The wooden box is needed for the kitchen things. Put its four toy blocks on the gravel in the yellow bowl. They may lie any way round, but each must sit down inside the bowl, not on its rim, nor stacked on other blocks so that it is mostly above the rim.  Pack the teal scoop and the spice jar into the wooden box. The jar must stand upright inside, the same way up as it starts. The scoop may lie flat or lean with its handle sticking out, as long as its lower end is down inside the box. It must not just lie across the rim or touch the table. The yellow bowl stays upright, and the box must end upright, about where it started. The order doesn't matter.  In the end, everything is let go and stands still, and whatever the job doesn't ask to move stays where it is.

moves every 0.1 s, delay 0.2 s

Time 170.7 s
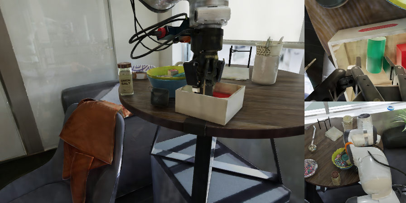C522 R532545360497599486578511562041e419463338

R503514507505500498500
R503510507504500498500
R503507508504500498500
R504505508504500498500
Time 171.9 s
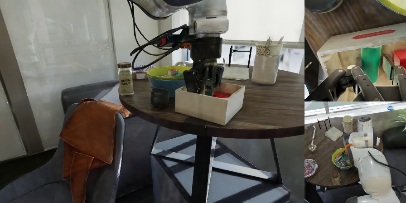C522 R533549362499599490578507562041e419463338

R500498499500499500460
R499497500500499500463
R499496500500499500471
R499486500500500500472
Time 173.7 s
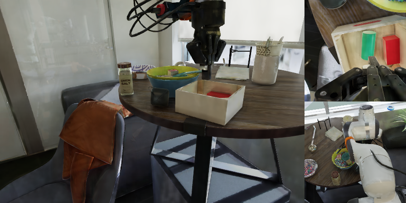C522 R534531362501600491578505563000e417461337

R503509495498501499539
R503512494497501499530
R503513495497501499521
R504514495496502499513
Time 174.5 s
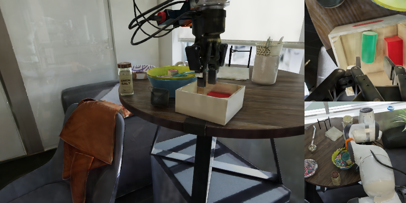C522 R534536362501600491578505563042e417462337

R502523495497502499500
R502517495497502499500
R502513495497502499500
R502511495497502498500
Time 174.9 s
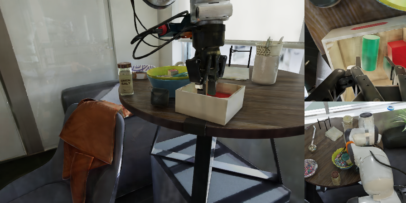C522 R534544362501600491578505563042e418462337

R502511495497502498500
R501511495497502499500
R501511495497502499500
R502509495497502499500
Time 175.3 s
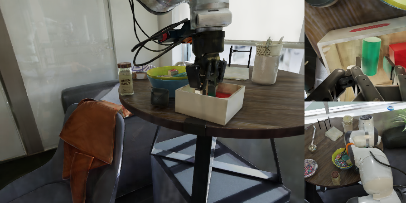C522 R534547362501600491577505563042e418463337

R502507496497502499500
R502505496497502499500
R503503496497502499500
R503502496497502499500
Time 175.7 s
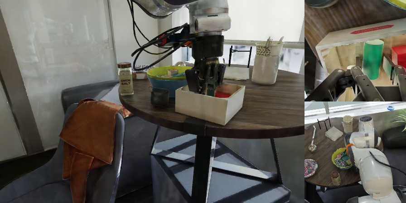C522 R534548361501600491577505563042e418463337

R503502496497502499500
R503502496497502499500
R503502496497502499500
R503501496497502499500
R502500498
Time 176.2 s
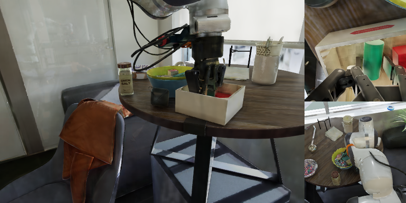C522 R534549361501600490578505562042e418463337

hold
hold
hold
R501498500500500500460
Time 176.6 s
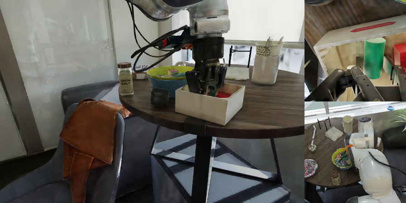C522 R534549360502599488579506561042e419463338

R501497500500500500460
R501497500500500500462
R500496500500500500471
R500487500500499500472
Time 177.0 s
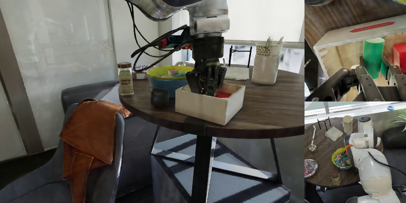C522 R535549360502599488579506561029e418463338

R500477500500499500472
R498463500500500501472
R495452499
R492450499
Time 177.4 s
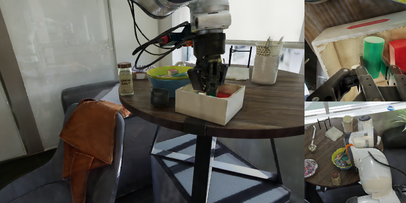C522 R537545361504599488579504561029e418463338

R491452499
R491468498
R491482498500499503490
R491493498500498503490
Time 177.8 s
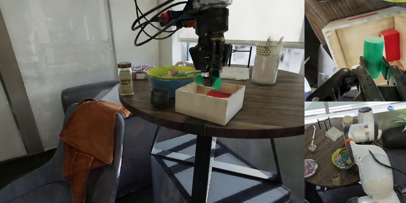C522 R537532361505599488580503560029e418463337

R490497498500498503490
R490497498500498503490
R490497498500498503490
R491497498500498503490
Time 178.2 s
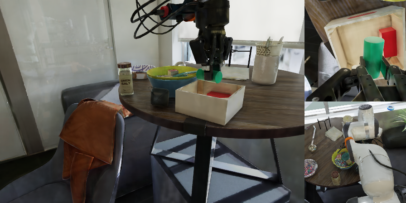C522 R537531361505599488580503560029e418462337

R493497499
R495497500
R498498500
hold
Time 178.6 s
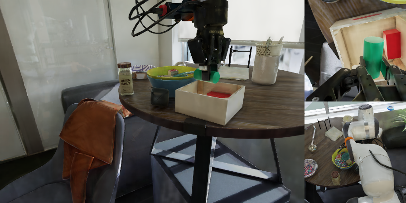C522 R535530360502599488579506561029e418462337

hold
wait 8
R493499512501506500490
R485496523501511499490
R477493534501517499490
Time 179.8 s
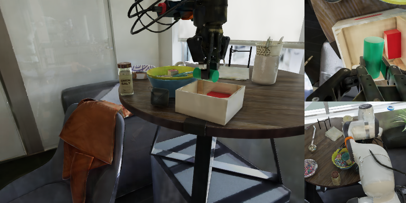C522 R535530360502599488579506561029e417462338

R471490541500521499490
R473490533500519499490
R473490532500521498490
R472490530501524498490
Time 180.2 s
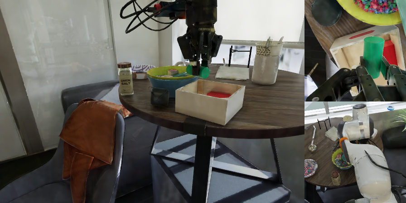C522 R530529369501599488586505550029e415461339

R478493521500519498490
R476493524500521498490
R474493528500523498490
R470493533500527498490
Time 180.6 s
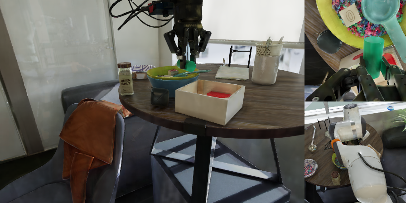C522 R523526380500599489595503532029e412459342

R467493537500528498490
R474495527501521499490
R474497527501521499490
R474499528501522499490
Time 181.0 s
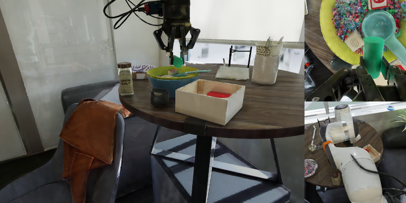C522 R516525390499599489600502509029e409458344

R477499525500520499490
R480510523500517499490
R483519518500514499490
R487524514500512499490
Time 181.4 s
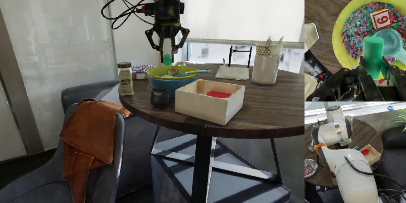C522 R511525397498599489600501494029e407457345

R491523512501510498490
R497520509502507497490
R500517507502505497490
R501514505502504497490
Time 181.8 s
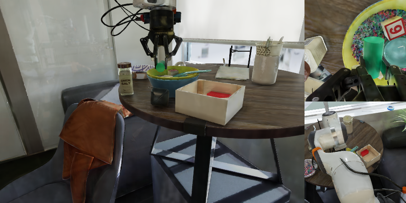C522 R506532400495599488599503485029e406457347

R502512505502503497490
R502510506502503496490
R503510506502503496490
R502509506502503497490
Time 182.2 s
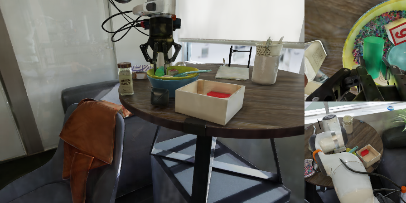C522 R506536400495599488599503483029e406457347

R502508506502503497490
R503505506502503497490
R503503506502503496490
R503501506502503496490
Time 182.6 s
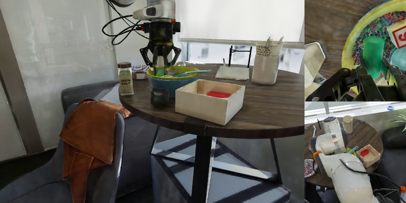C522 R505539400495599488599503483029e406457347

R503500506502503497490
R503499506502502497490
R503499506502502497490
R502499505502502497490
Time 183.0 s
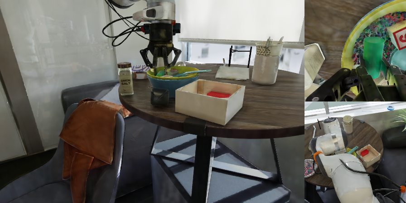C522 R506540401496599488598502483029e406457347

R500499503
hold
hold
hold
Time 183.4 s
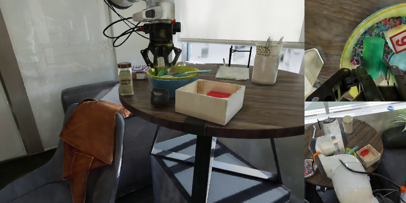C522 R506540402498599490598500481029e406457347

hold
hold
hold
hold
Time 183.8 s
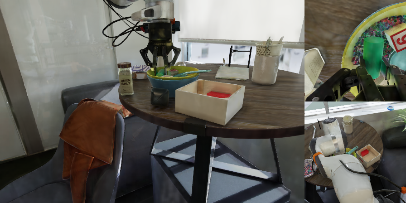C522 R506539402498599490598500480029e405457346

hold
R501500500500500500514
R501499500500500500512
R501498500500500500512
R501497500500500500505
R501484500
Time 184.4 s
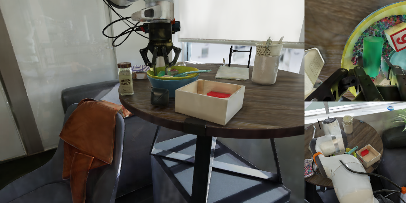C522 R506539402498599490598500480041e405456346

R501471500500499500500
R508465497499491500500
R514463492498483500500
R520470486497476500500
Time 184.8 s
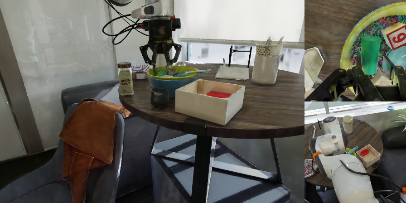C522 R507536402500600491598498481040e405456346

R526479482496473500500
R529486478494472500500
R530490478493472500500
R532494480492472499500
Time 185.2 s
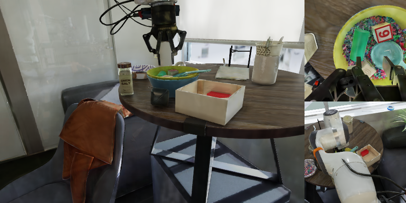C522 R512527400504600493600496505040e405456345

R532496482492471499500
R533497483492471499500
R535498484492471498500
R537498484492471498500
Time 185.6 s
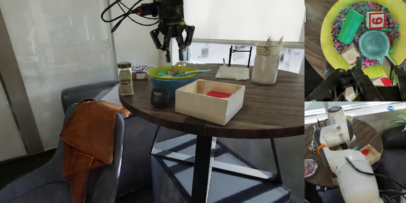C522 R518524395508599491596495528040e407457344

R538499484492471498500
R539499484492472498500
R537500486492475498500
R534500487493479498500
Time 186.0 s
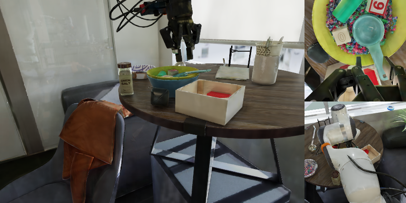C522 R526523390513599489583496556040e410459344

R530501490494483498500
R526501491494486498500
R523501492494488499500
R521501492495490499500
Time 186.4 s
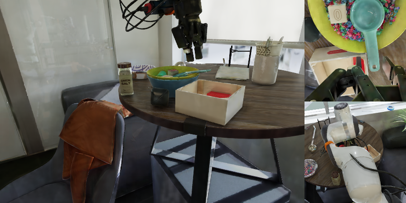C522 R533523387516598488572497570040e413461344

R521501492495490499500
R521501491495491499500
R520501491495492499500
R517502493495494499500
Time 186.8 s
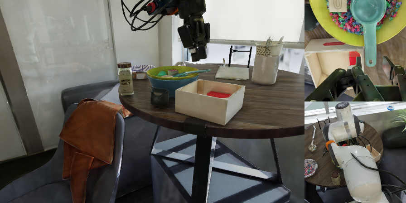C522 R535523386517598488566497575040e414462344

R515502495496495499500
R513502496496496499500
R512502496496497499500
R511502495496497499500
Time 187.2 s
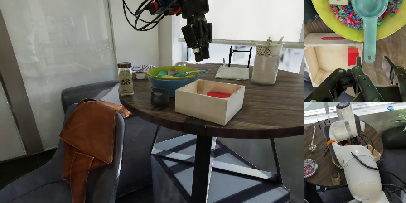C522 R537523386518598488563498577040e415463344

R511502495496498499500
R509502496497498500500
R506502497
R502500498
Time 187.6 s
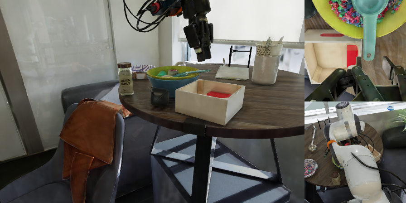C522 R539523385519597486562499578040e416464344

R499499499
R496498499
R495498499
R496499499
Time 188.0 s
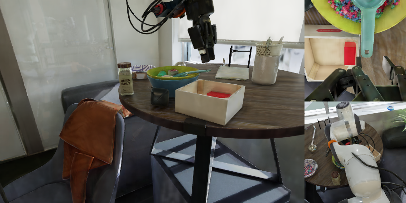C522 R541523384520597485561499579040e418465345

R497500499
R498500499
R498500499
hold
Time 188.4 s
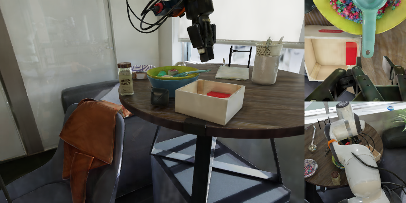C522 R540523384519597485561500579040e418465345

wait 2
R498508500
R498514500500501500500
R499519500
R500517501
R502516502
R504514503502501497500
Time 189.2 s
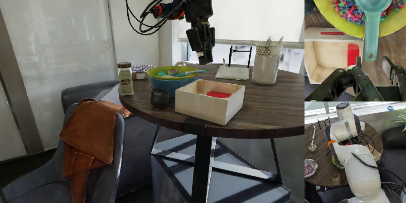C522 R539526384517597484561503579040e418465345

R504514503502502497500
R504514503502502497500
R503514502502502497500
R504514502502502497500
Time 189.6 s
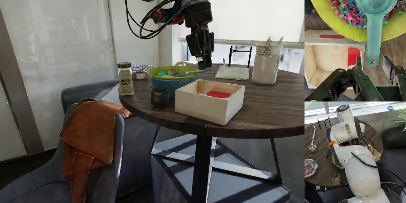C522 R539529384516597484561503579040e418465345

R503511502502502497500
R503508502502502497500
R503505502502503497500
R504504502502503497500
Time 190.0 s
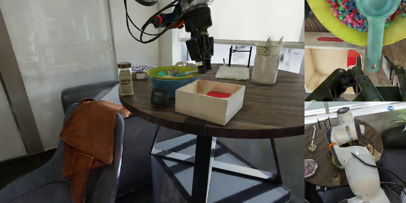C522 R539532384516597484561503579040e418465345

R504503502502503497500
R504503502502502497500
R502503501501502497500
hold
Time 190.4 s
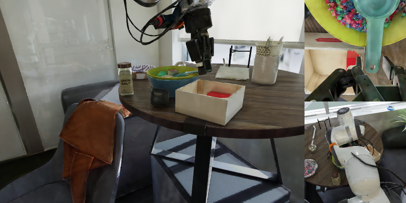C522 R540533384518597485562501579040e418465345

hold
R498497498
R498496498
R498497498
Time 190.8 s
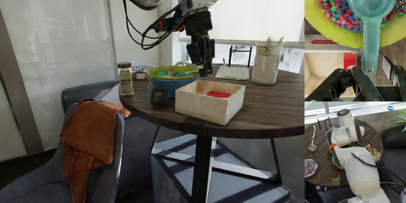C522 R540534385519597485563500578040e418465345

hold
hold
hold
hold
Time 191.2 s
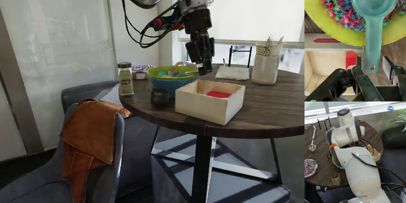C522 R539533384519597485563500578040e417464344

hold
R502499501500500500461
R502498501500500500461
R502497501500500500463
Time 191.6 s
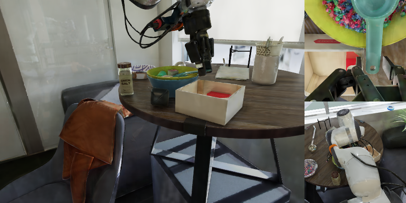C522 R539533384519597485563500578038e417464344

R502497501500500500473
R502488501500500500479
R502480501500500500479
R501467501500500500479
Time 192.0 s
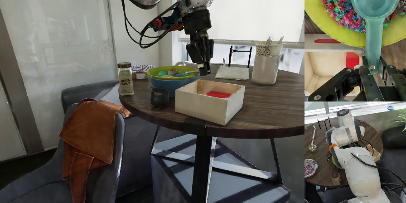C522 R539533384519597485563500578021e417464344

R500458500
R498458499
R498461499499499503490
R498475500499499503490
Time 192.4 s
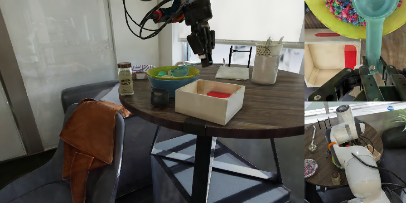C522 R540523384521597486563497577021e417464344

R499487500499498504490
R499496501499498504490
R500500501499498504490
R500502502499497503490
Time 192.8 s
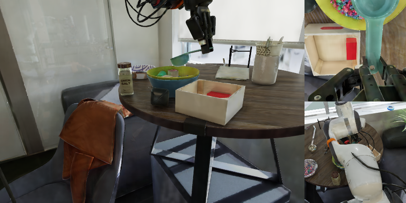C522 R540517384522597485564497577021e416464344

R501502502499497503490
R502500503500498502490
R503497503
R503494503
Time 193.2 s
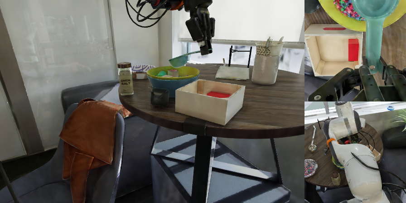C522 R539518384519597484563500578021e417464345

R501494502
R500495502
R499498501
hold
